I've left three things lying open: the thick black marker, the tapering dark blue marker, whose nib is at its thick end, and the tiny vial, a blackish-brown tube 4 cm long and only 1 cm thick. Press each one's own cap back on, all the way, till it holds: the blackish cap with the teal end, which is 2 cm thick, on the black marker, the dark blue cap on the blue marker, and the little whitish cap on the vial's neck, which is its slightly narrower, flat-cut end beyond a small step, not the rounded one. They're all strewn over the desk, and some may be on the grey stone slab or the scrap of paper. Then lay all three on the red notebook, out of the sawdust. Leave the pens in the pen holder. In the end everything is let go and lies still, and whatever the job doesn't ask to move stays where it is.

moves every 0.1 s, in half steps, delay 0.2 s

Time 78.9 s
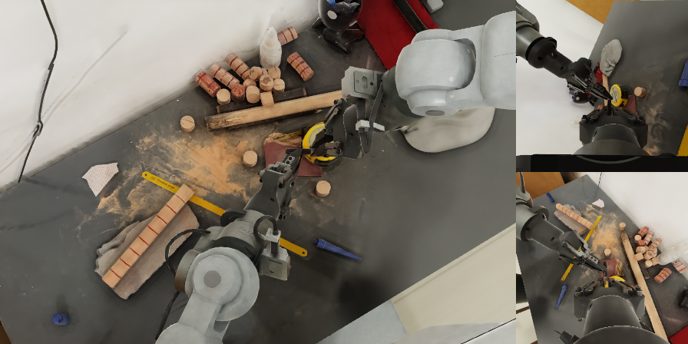C576 R516757324459591492501509600012e615626317 L513756326543549576503583445010e446720188

R507498498e499486497 L499496497
R507500498
R506502500
R506502500
R506502500
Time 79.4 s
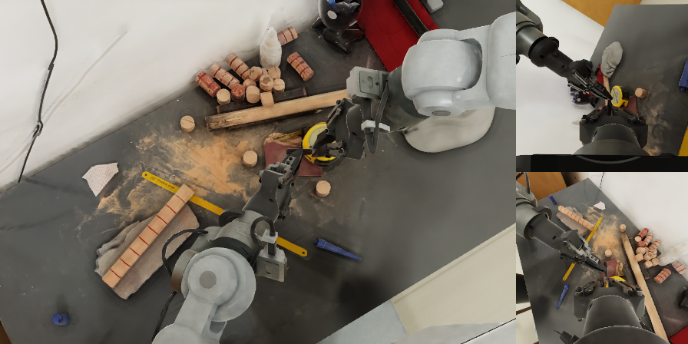C576 R517756324457590492501509600012e616624316 L513755326545548576503583445010e445719187

R504504499
R504504499
R504504499
R504504499
R504502499
R504502501
R504502501
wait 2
R500502500 L502500501502500501520
R497502501 L504500501502500501520
L495492484500500500516
R491496495 L487482468
R511488504499504502490 L466474489
R530482510500510500490 L450470517
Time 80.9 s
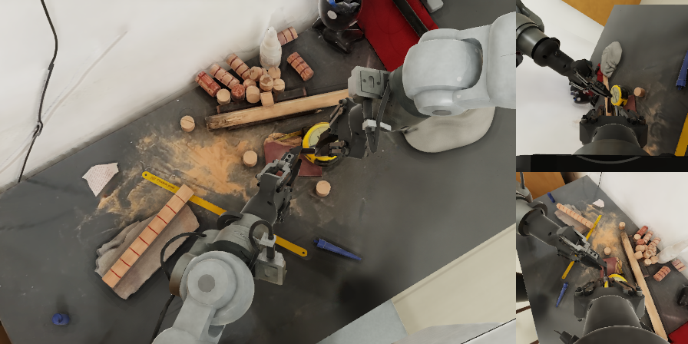C576 R518756325458591492501509600012e617624315 L511754322544549575503583445029e444718186

R529482514502510501490e531486476 L454476525
R529480526504518501490e533488471 L457482509507494511500
R541478543506528500490 L453488495508488521500
R530482535504522499490 L469492492507490517500
R525484538504524501490 L472492489507490517500
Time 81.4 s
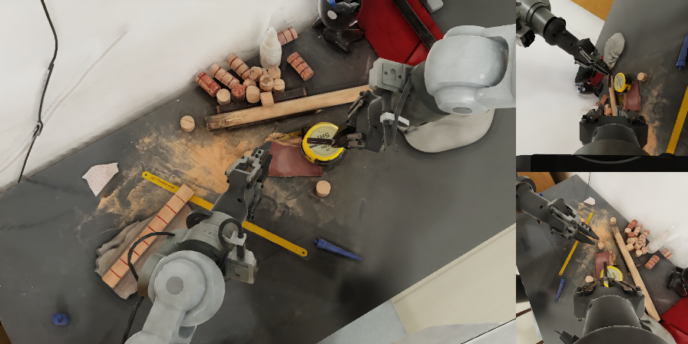C576 R528754331460592500515506599012e623623310 L497750325536550579499585447029e439716183

R532484550506530500490 L458494482510486522500
R524488537504522499490e511488487 L475494486506492515500
R519490538504522499490e501484496 L475496481505492516500
R527490553507526498490 L454494479510486528500
R532492563507532498490 L455500470508484528500
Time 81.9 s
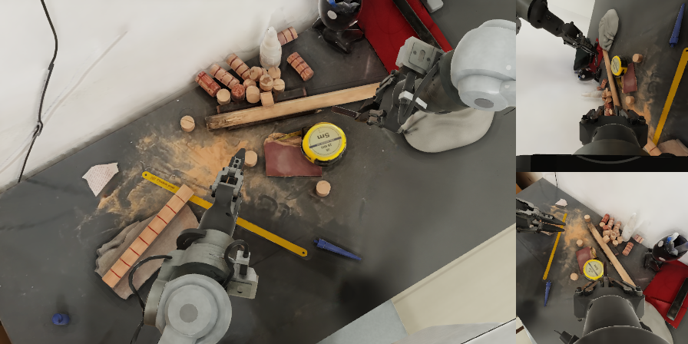C576 R536752340463592512536502593012e630623305 L487749322519549585489587452029e437714177

R533496566507534498490 L461500470506486525500
R515496543506520500490e489488507 L479500480503492516500
R516500541504520499490e483484513 L476502477501492517500e519498475
R525504557506528496490 L457500471504486527500e528498467
R515500545507520498490 L474502477501490515500
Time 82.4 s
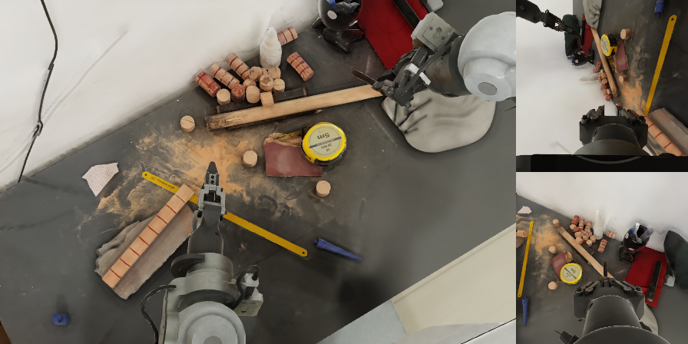C576 R544752353470592525558497582012e629623305 L475749316497546589475585455029e438712171

R512508540504518499490 L476506477499490515500
R519514552504526499490 L459502472499486523500e533498471
R514512547504520499490e474498523 L473508474497492516500e540500467
R510522541504516499490e468502527 L473510474496492513500
R517532550505522497490 L459504472496488520500
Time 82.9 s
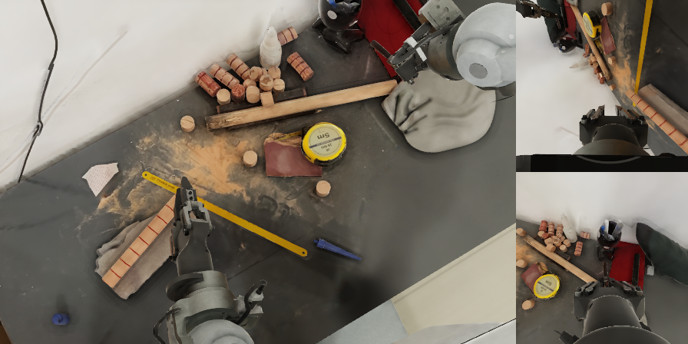C576 R550755366478591535573492567012e625623309 L465749309480544587465580452029e443711165

R517534545505520497490 L468506470494490517500
R507540536503510499490 L464508467491490520500e543498472
R505550529500506500490 L452510459488486523500e550498468
R502538520 L465514465489488513500
R494516506e491512508 L487506487496496505500e501498498
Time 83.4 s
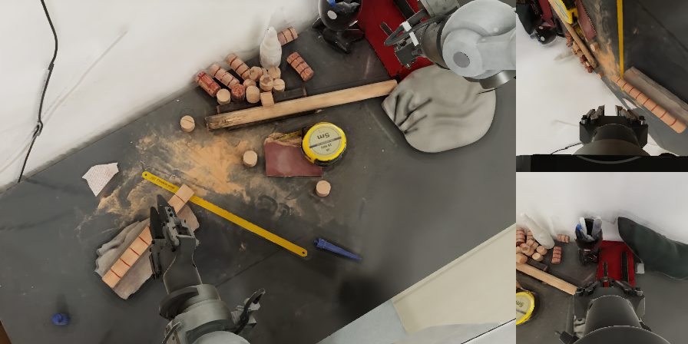C576 R556764377485591540582488556012e618625315 L453750301462543582456569443029e448710160

R490516505 L478504478491494510500
R491526508 L458508461483488520500
R494524504 L470506471487492515500
R491516501 L475508473486492510500
R487510502 L470506469484490511500e524500491
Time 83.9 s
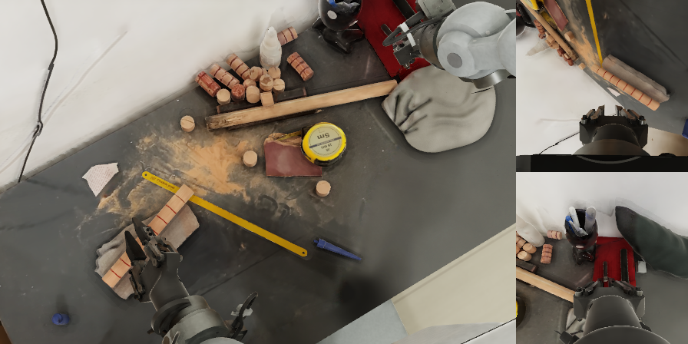C576 R557771378486591539582488556012e615629318 L445752294451546574453558433029e451710157

R489510503 L473504472486492510500e523502493
R487506502 L485504480492494506500
R489500501501498503514 L487504483492496506500
R487498500501498503512 L489504484490496505500
R490498499499500502510 L490502486492496504500
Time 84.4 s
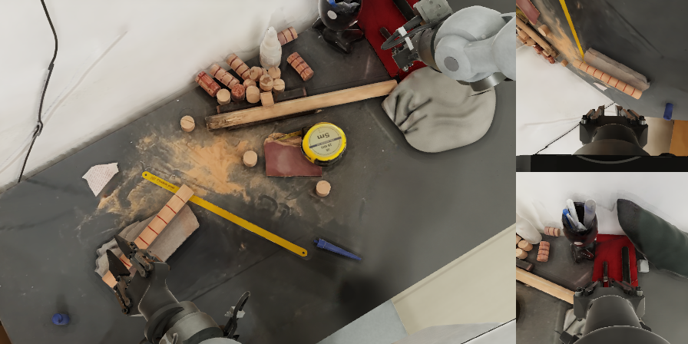C576 R557773378486591540582488556013e613630319 L438754288442549565453545424029e454710156

R492498499 L494500492495496503500
R492498499 L494502492495498503500
R492498499 L496502492495498503500
R494500500 L494502492495498503500
R496500499 L496502492495498503500
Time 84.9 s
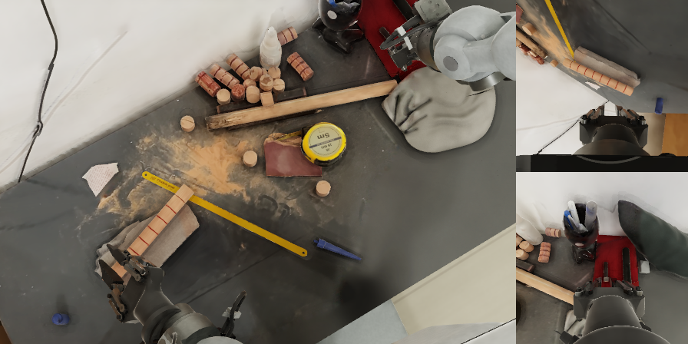C576 R556773378486591540582488556023e613630319 L435754285438551560454539420029e455710156

L496500494
hold
hold
L504500499
L504500499
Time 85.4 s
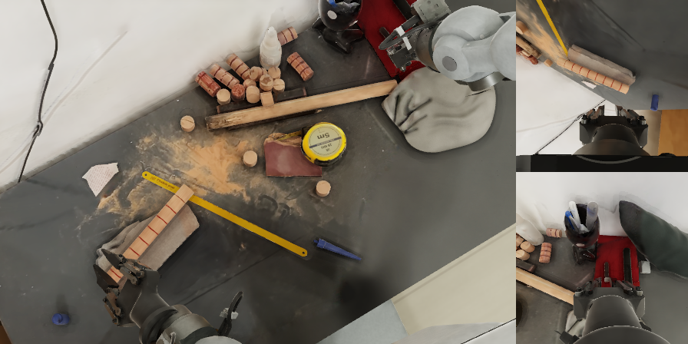C576 R555773378485591540582489556023e614630318 L434755283437551558455536419029e455710156

L504500501
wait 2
R499474485502500501505 L485506480488494504500
R500448468502500501505 L469512460477488511500
R501450473 L471506467482490511500
R499458466498498499500 L475510468484492510500e531502495
R495462450497494497500 L473512462482490511500e540502494
R491460444498494499500 L475518456478490510500
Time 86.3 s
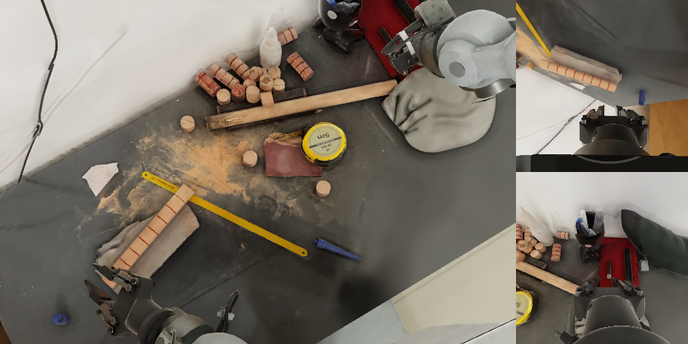C576 R554764372485591539581489557027e619627314 L429756277430554547458522412029e457710156

R488466441498492499500 L477518455480490508500
R488472435496492499500 L478520451482490509500
R485476432494490498500 L481522449482492509500e529496489
R492484461496494499500 L487514468487496506500e528496490
R492488461498494499500e518502485 L497516472
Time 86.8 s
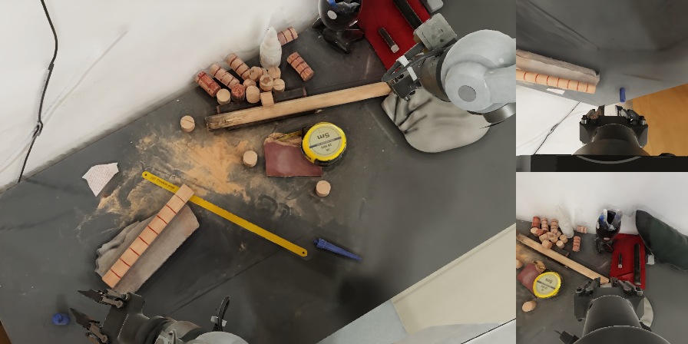C576 R551757355483592534577490563027e626624309 L423760265422554532464504407029e462710155

R490488446496490499500e518502483 L498518468
R482486433496488501500 L499522460
R481486435496488499500 L497512476
R483492429494488498500 L499504491
R482492433494488498500
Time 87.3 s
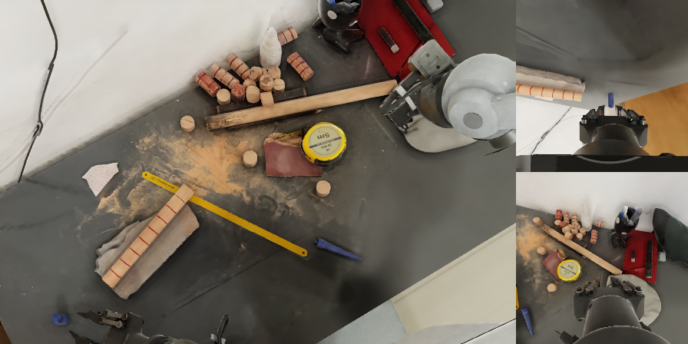C576 R547754342481593530571492570027e629624306 L424764258422555530465501406029e465708151

R482496433496488499500 Le511500497
R480498432496486501500 Le513500498
R480500426494484500500
R483504425494484500500e480486517
R482506427496484499500e471488524
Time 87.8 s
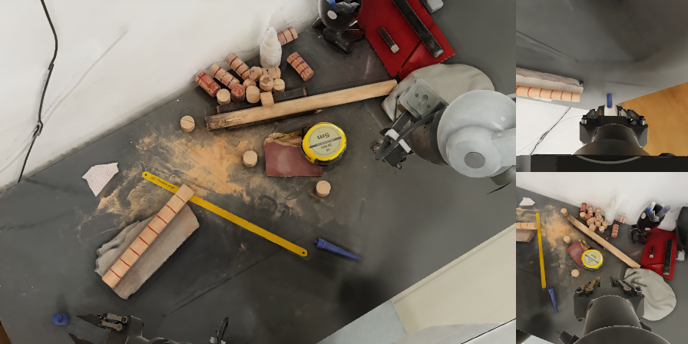C576 R541752325477595523563496578027e628623306 L423764258422554530465501406029e466707150

R483506431496484499500
R479510430496482499500
R477512429496482501500
R478512427496482501500
R479518430496482501500
